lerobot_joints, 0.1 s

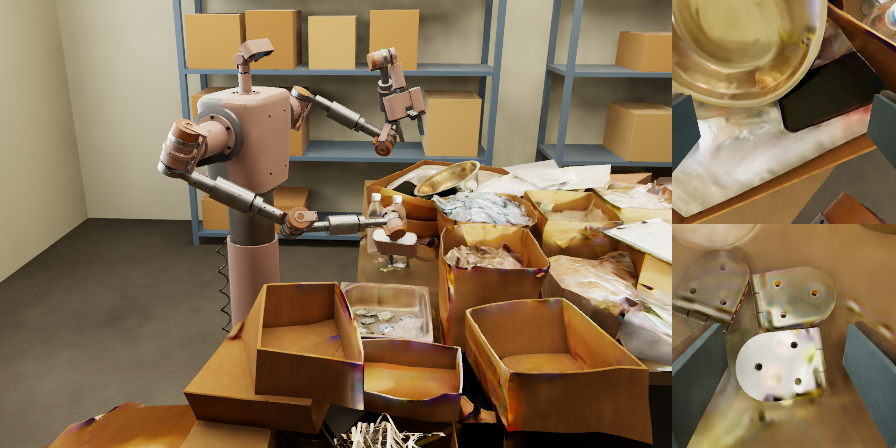R joints 152 -108 -140 -29 66 65 -58, 490 159 21, 0 59 -80, 100 0 0, 54. L joints -152 -76 113 -120 -55 149 -14, 458 391 420, 28 2 -96, -67 -72 -21, 78. Camera 944 -1737 868, -32 88 -34, 94 34 0
{"right_j1.pos": 151.8, "right_j2.pos": -108.2, "right_j3.pos": -140.5, "right_j4.pos": -29.3, "right_j5.pos": 66.2, "right_j6.pos": 65.0, "right_j7.pos": -58.4, "right_grip.pos": 69, "left_j1.pos": -151.8, "left_j2.pos": -76.2, "left_j3.pos": 113.3, "left_j4.pos": -120.0, "left_j5.pos": -55.0, "left_j6.pos": 149.4, "left_j7.pos": -14.1, "left_grip.pos": 100}

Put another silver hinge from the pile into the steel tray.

{"right_j1.pos": 152.1, "right_j2.pos": -108.2, "right_j3.pos": -142.8, "right_j4.pos": -28.4, "right_j5.pos": 68.3, "right_j6.pos": 64.0, "right_j7.pos": -58.6, "right_grip.pos": 60, "left_j1.pos": -151.8, "left_j2.pos": -76.2, "left_j3.pos": 113.3, "left_j4.pos": -120.0, "left_j5.pos": -55.0, "left_j6.pos": 149.4, "left_j7.pos": -14.1, "left_grip.pos": 100}
